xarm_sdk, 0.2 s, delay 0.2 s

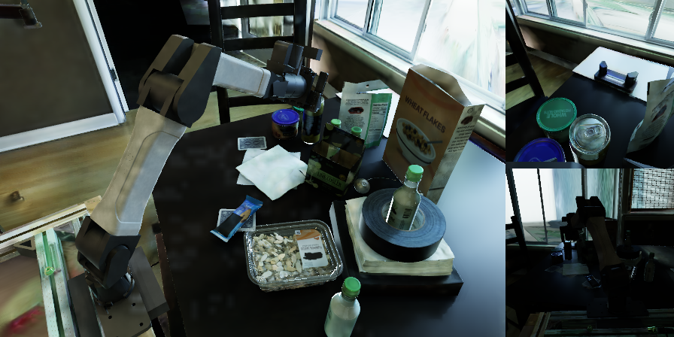R 613 219 154, 85 30 -42, 33 -94 0, 71. Camera 56 -397 634, 39 64 -66, 84 -54 -2
arm.set_servo_cartesian([613.1, 218.7, 154.3, 179.8, -64.9, 19.7])
arm.set_gripper_position(819)

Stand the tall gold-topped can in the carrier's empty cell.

arm.set_servo_cartesian([656.6, 235.0, 130.4, 180.2, -64.2, 19.4])
arm.set_gripper_position(814)
